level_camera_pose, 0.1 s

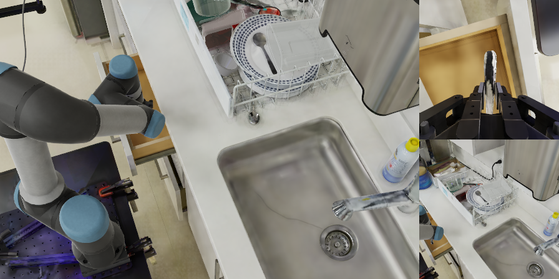R -244 1450 933, 0 100 6, -100 1 -8, 15. Camera 1419, 0 86 50, 100 0 0
R439863483500600506400501492015

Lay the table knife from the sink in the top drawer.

R440867483501600506400501502000
